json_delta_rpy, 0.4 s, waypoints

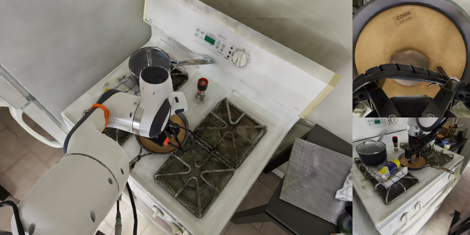R 610 91 36, 0 0 -100, -6 -100 0, 82. Camera 328 -118 827, 40 21 -89, 47 -88 1

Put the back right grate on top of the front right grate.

{"arm": {"position": {"x": 2.2, "y": 0.5, "z": 0.0}, "rotation": {"roll": 0.1, "pitch": 0.1, "yaw": 0.3}}}
